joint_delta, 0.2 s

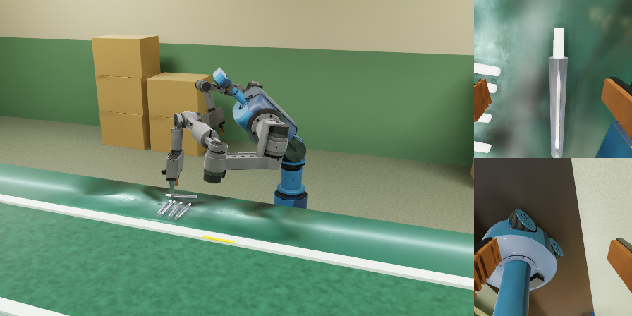R joints -122 5 116 -82 114 62, 336 -494 52, -22 -2 -98, -63 -76 16, 68. L joints -57 63 -94 -95 91 -57, 550 226 53, 10 -2 -99, -18 -98 0, 68. Base. Camera 420 1984 818, -7 -94 -34, -100 8 0

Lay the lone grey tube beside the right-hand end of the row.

L534537553503505514500 B500500501
